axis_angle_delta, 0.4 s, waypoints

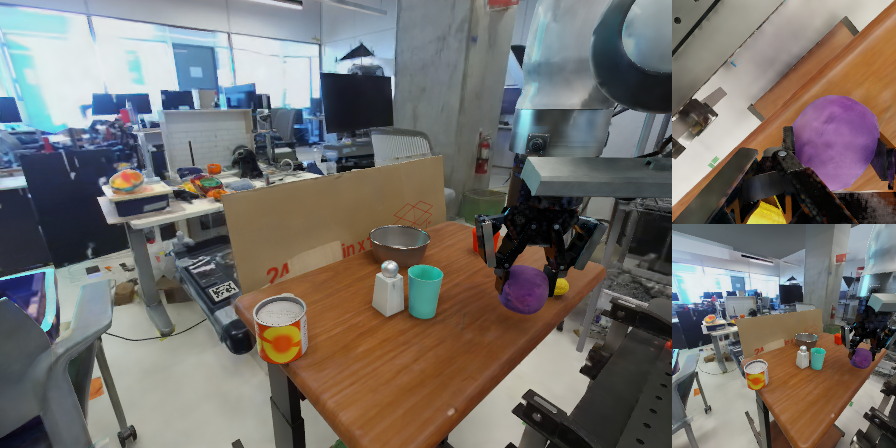R 431 17 68, 0 1 -100, 64 77 0, 53. Camera 266 426 293, 77 -54 -34, -57 -82 -1

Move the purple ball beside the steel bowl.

position: 9.3 -4.6 1.1; rotation: -0.03 -0.01 1.00 12.1; gripper: 1.3
